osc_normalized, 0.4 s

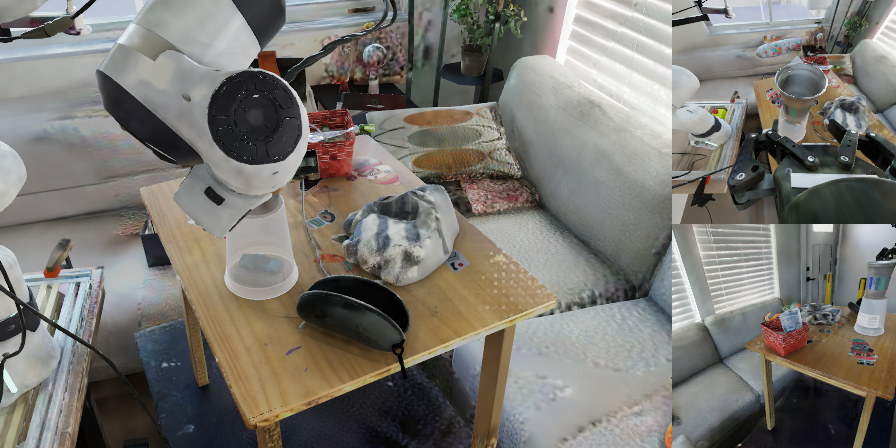R 428 -130 230, 0 79 -62, 100 -1 -1, 88. Camera 417 -823 647, 13 80 -58, 99 -16 0

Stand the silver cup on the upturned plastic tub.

done
